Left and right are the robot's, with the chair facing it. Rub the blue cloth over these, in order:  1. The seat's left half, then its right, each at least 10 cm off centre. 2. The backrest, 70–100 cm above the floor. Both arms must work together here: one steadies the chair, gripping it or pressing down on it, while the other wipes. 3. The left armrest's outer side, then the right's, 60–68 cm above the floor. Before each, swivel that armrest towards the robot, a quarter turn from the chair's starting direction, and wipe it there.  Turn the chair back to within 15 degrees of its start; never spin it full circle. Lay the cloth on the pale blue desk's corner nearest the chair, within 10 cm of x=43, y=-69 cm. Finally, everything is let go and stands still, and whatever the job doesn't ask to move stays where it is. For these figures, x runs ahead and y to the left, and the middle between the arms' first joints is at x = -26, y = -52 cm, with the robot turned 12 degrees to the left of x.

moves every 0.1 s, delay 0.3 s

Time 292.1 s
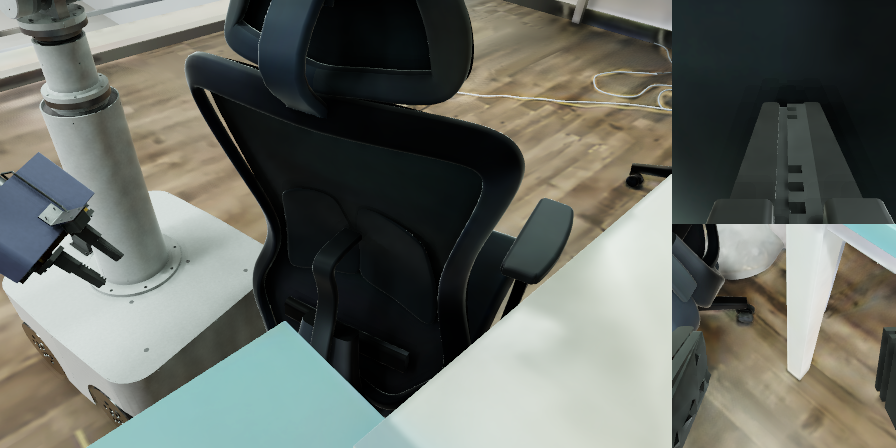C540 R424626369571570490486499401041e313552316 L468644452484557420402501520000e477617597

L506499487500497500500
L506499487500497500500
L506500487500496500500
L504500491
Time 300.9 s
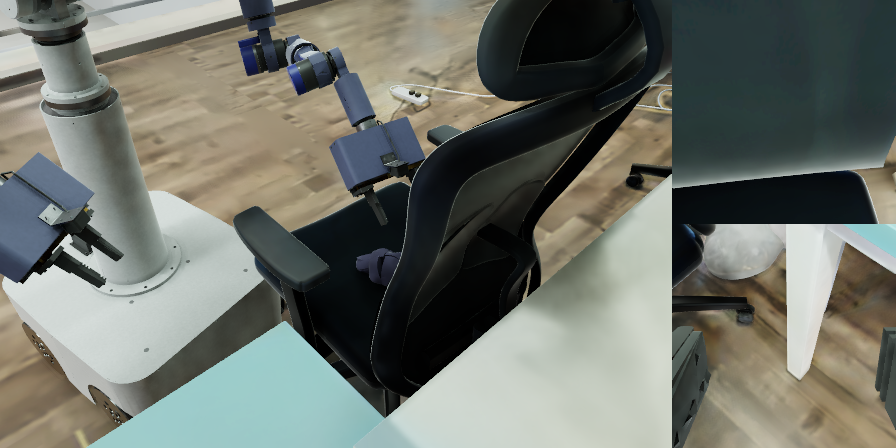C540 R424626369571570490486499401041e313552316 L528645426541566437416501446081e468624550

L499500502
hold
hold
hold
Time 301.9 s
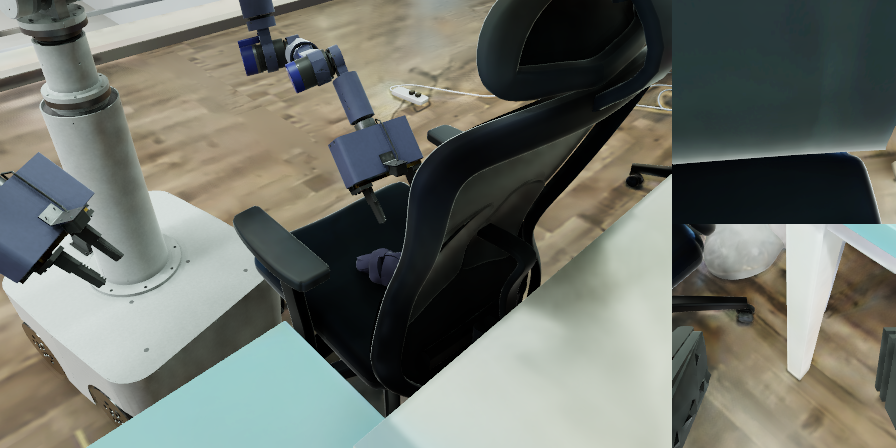C540 R424626369571570490486499401041e313552316 L527653435539574445420498440081e468625554

L488534560514485509500e500501519
L495512523505495503500e500500508
L499502504
hold
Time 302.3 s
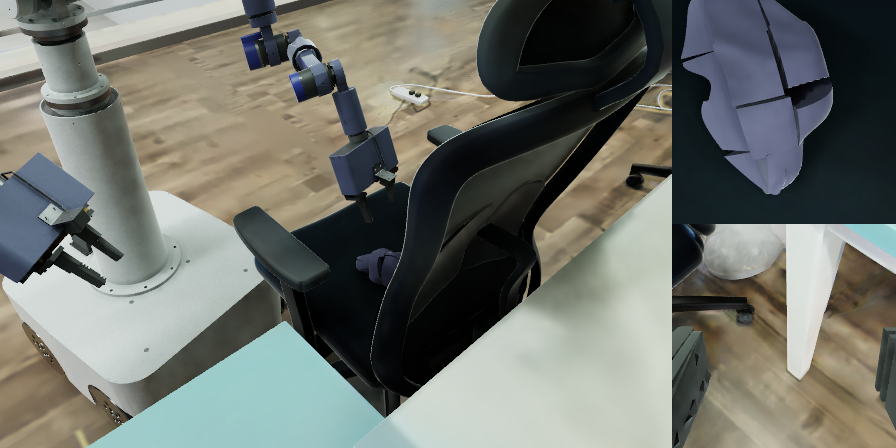C540 R424626369571570490486499401041e313552316 L521677469531593480443501418081e468626563

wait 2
L499506501
L499512502500502500500
L499513503500503500500
L498513503500503500500
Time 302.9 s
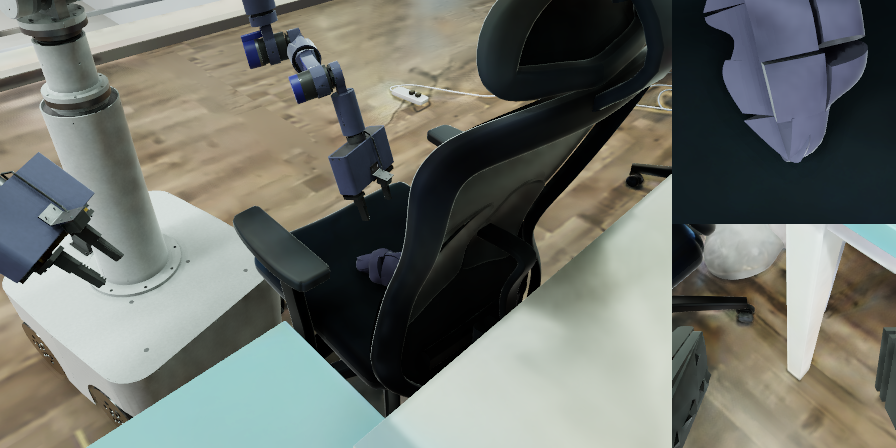C540 R424626369571570490486499401041e313552316 L520677470530593480443501418081e467626565

L498513503500503500500
L498513503500503500500
L498514503500503500500
L498514502
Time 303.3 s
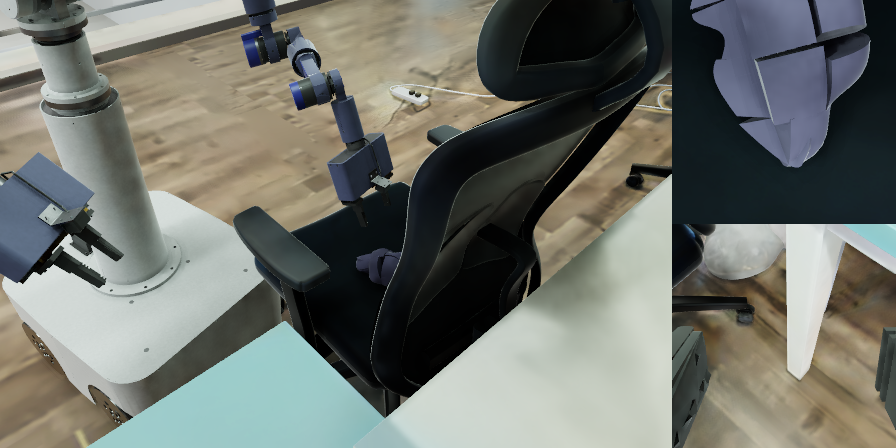C540 R424626369571570490486499401041e313552316 L520682470530593479440501420081e467626567

L499513503500502500500
L499513503500503500500
L498514503500503500500
L498513502500503500500
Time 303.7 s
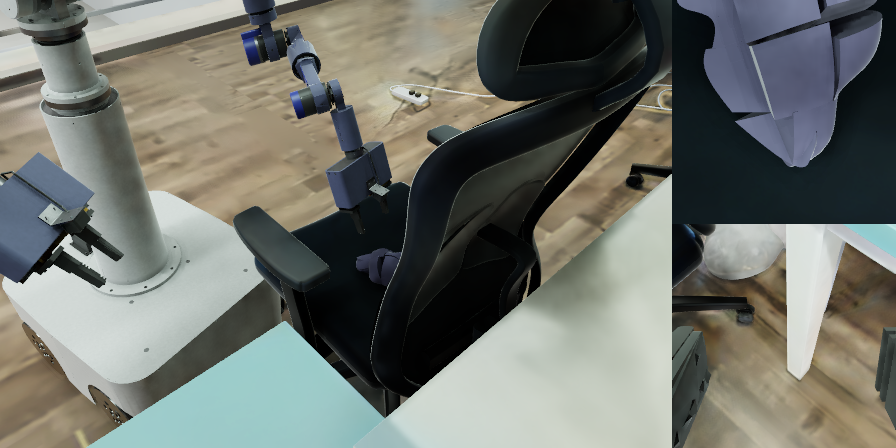C540 R424626369571570490486499401041e313552316 L519689471529593477436501423081e467626570

L498513503500503500500
L498514503500503499500
L498514503500503499500
L499513503500503500500
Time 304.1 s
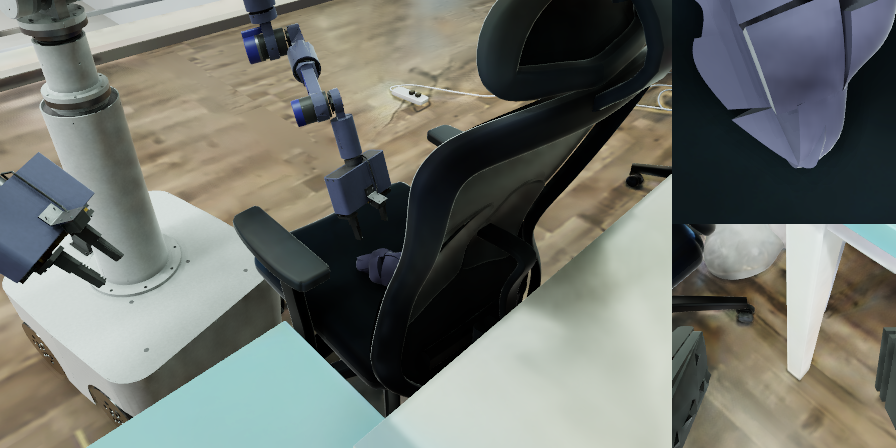C540 R424626369571570490486499401041e313552316 L518694472528593476433501425081e467625572

L499513503500502500500
L498514502499502500500
L500514500
L502513499
